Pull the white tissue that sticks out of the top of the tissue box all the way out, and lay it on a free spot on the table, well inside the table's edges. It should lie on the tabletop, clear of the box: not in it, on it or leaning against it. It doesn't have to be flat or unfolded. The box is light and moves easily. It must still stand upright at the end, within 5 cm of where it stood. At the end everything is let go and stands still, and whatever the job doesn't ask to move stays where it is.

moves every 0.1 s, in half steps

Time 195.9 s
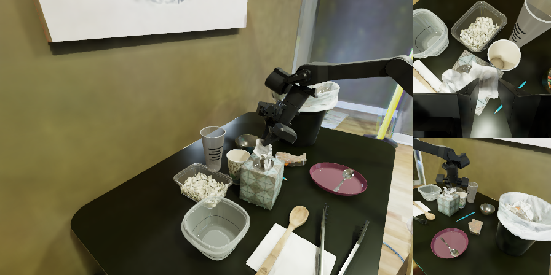C528 R545589404451587501502500600022

R513394489511500511490
R517394486511500511490
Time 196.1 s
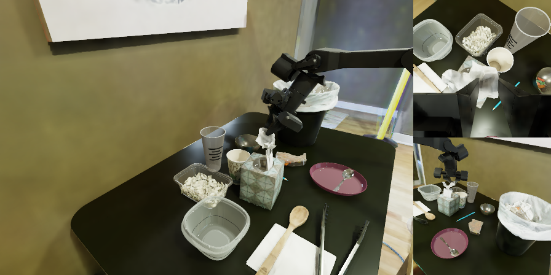C528 R546581403449586504502497600022

R519398484509500511490
R519414484507500507490
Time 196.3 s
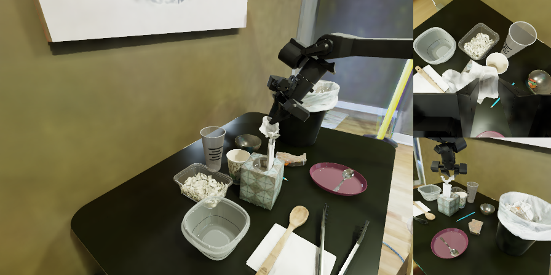C528 R548571402445584506503494600022

R517428484507498507490
R509460491
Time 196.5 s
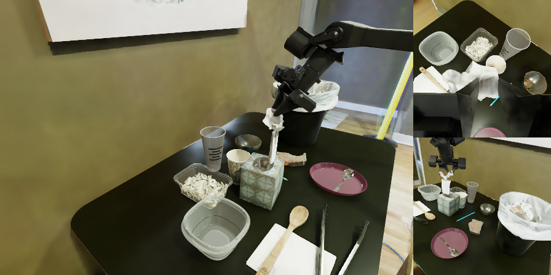C528 R549564400444582508502492600022

R502484496
hold
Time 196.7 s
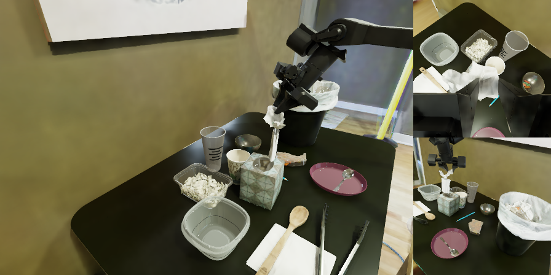C528 R550562400443582508502491600022

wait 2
R523510492495502494490
R545520486493504489490
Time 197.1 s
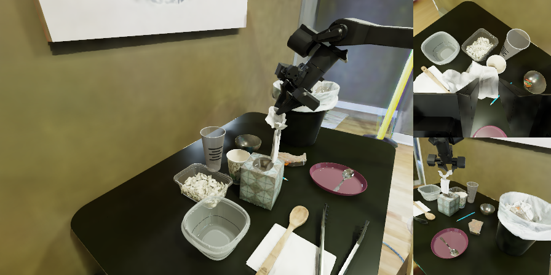C528 R551562399443582508502492600022

R572538475488504479490
R587544468488504475490
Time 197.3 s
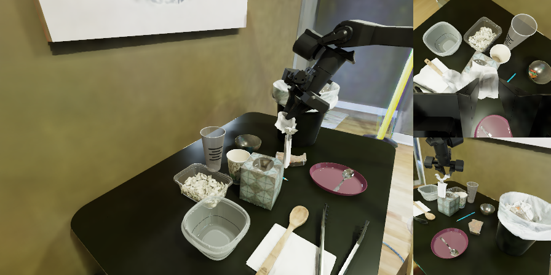C528 R560567396451587504504497600022

R603552460485504471490
R613556459483506469490
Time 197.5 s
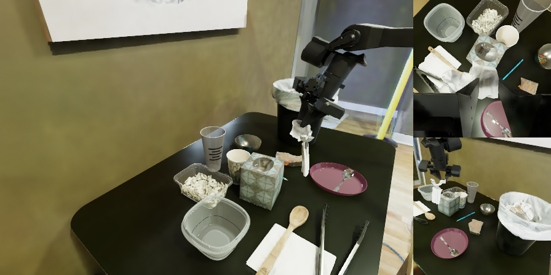C528 R571572392460592500505502600022

R615558459483506467490
R613560459483506467490
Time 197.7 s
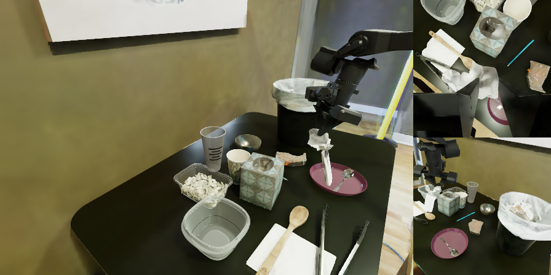C528 R579576389468595497507506600022

R602576472483506471490
R589590486485506473490
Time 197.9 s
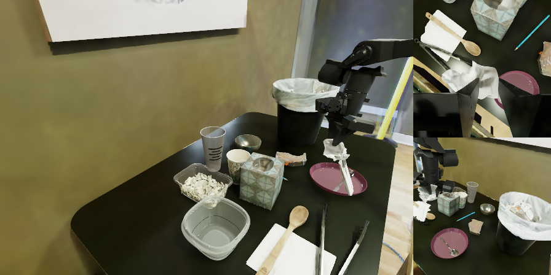C528 R590583386478597492510511599022

R565604506488504479490
R544608518491502485490
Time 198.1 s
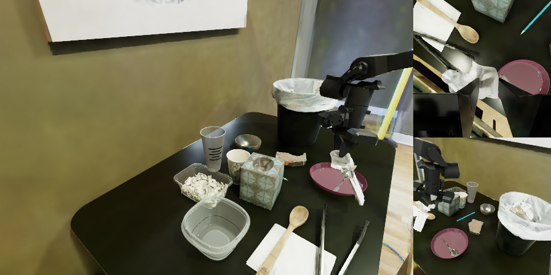C528 R598596386487598487513515598022

R513592527493502491490
R491574531497502492490
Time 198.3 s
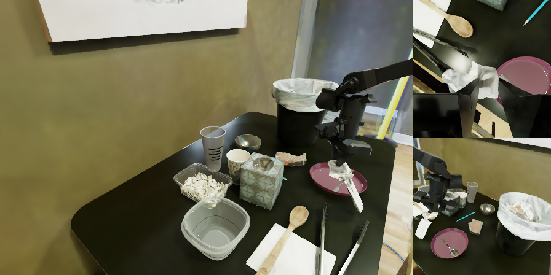C528 R599605389490598485514516598022

R467556533
R457546534
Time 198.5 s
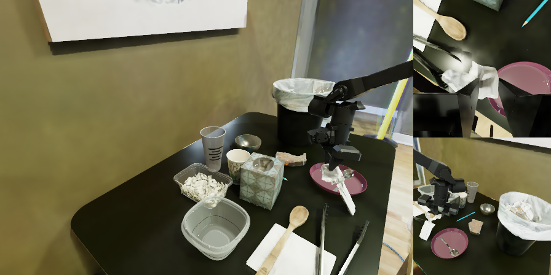C528 R596610393491598485514516598022

R458546528
R466550523
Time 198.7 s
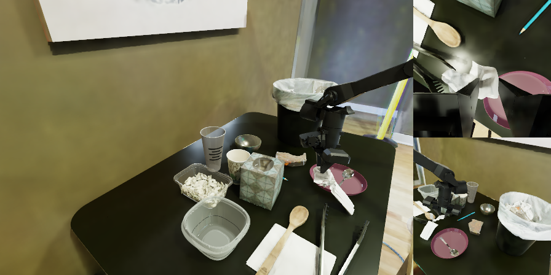C528 R592614395491598485514516598022

R477554516
R483554512
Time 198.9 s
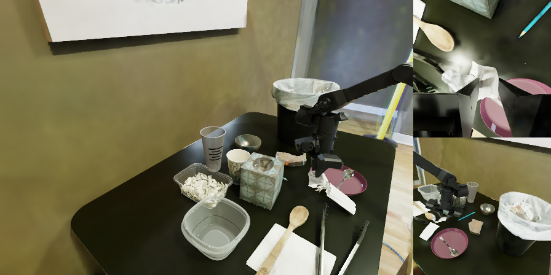C528 R590621397491598485514516598022

R489550507
R490548505
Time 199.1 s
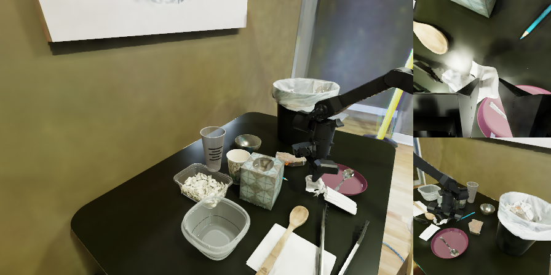C528 R589626397491598485514516598022

R496528502
R498508500
